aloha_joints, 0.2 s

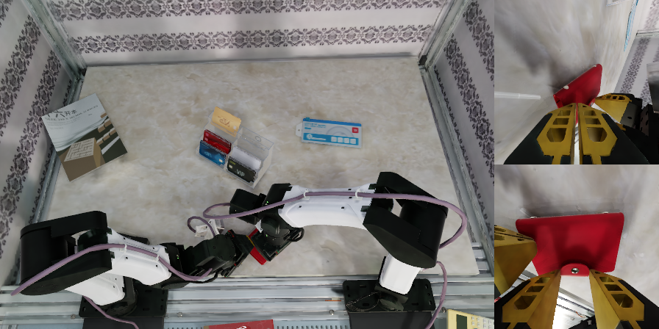R joints 65 99 57 -48 0 24, 122 -53 30, 0 -1 -100, 65 -76 1, 37. L joints -76 86 14 30 -14 -104, 122 12 29, 43 -64 -63, 37 -51 77, 0. Camera -159 -12 942, 49 2 -87, -1 -100 -4
[-1.319, 1.493, 0.252, 0.529, -0.248, -1.811, 0.00, 1.126, 1.730, 0.989, -0.845, -0.004, 0.414, 0.40]

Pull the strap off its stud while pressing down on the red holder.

[-1.308, 1.522, 0.243, 0.539, -0.242, -1.790, 0.00, 1.179, 1.535, 0.775, -0.603, 0.068, 0.452, 0.35]
